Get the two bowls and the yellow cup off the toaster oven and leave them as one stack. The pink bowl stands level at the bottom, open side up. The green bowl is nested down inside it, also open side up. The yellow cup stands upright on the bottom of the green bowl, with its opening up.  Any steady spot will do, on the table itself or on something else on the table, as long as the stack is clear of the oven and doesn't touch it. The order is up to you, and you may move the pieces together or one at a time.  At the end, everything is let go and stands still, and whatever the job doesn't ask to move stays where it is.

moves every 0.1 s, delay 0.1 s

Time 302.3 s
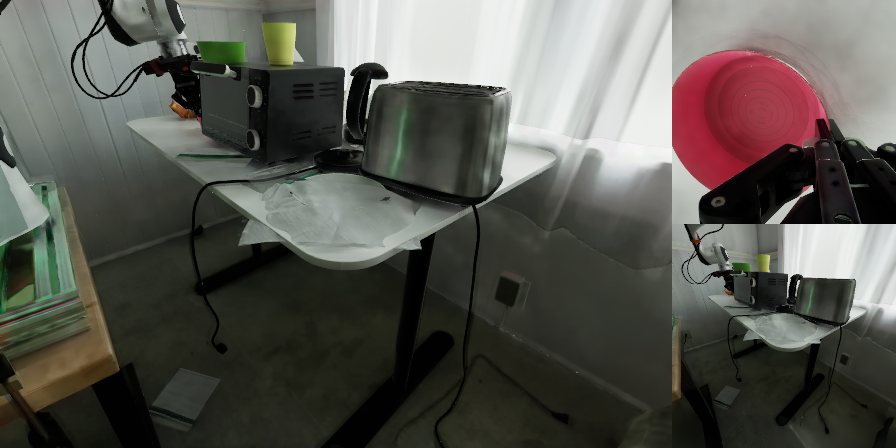C529 R390560524519598499402519511002e388436422

R500501496498500500512
R501501496498500500532
R501497498499500500522
R500486499499500500521
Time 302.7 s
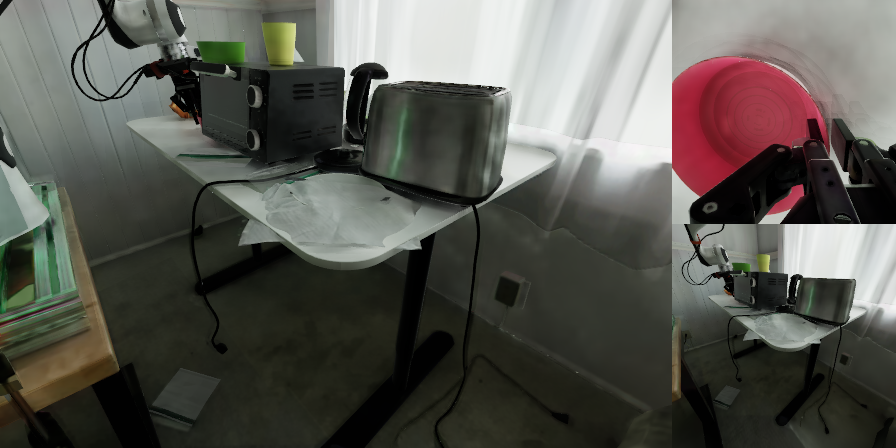C529 R389562523518598498402519511019e388436422

R499478499500500500512
R494462498
R490448496
R491429492
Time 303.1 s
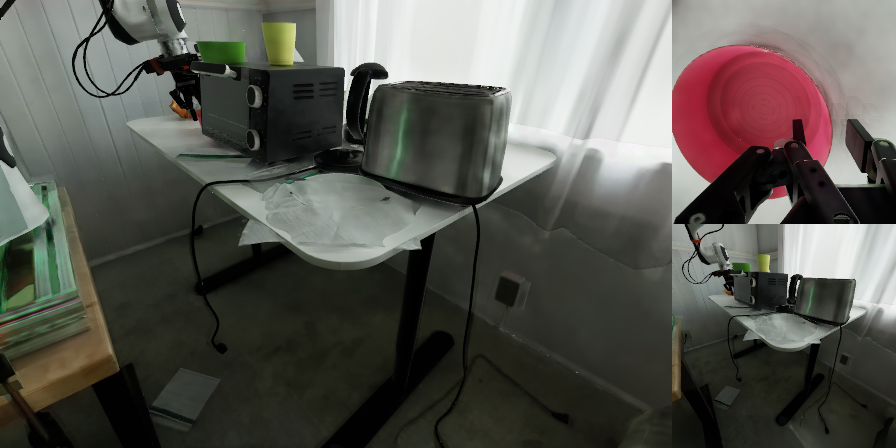C529 R390558525519598499403519511036e388435421

R493416488
R500408482
R505407478498498502500
R511409472498498502500
